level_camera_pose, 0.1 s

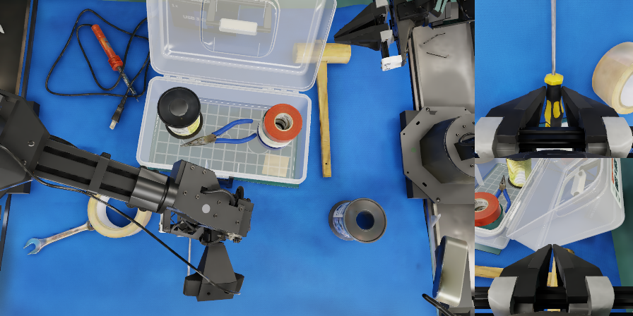R 218 535 332, -91 42 -7, -12 -9 99, 0. L -54 626 1, -36 93 -1, -93 -36 1, 17. Camera 669, 5 98 19, 100 -5 0
R554634333409542493488491599000 L486657250464593499407464501017

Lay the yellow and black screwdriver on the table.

L485662250461592500408461502000
